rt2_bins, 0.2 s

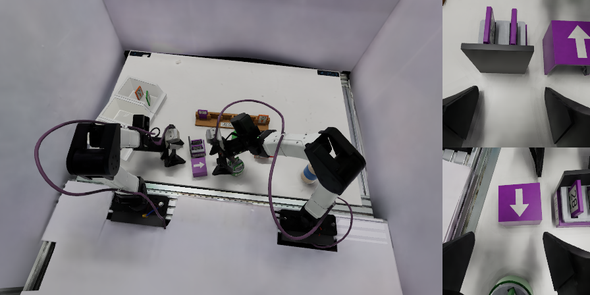R 167 58 75, -27 83 -49, 96 25 -11, 83. L 222 189 27, 23 -88 -42, -96 -27 4, 82. Camera -198 5 891, 47 3 -88, 11 -99 2

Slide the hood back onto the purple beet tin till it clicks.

0 125 132 119 125 130 129 1 128 128 128 128 127 128 0
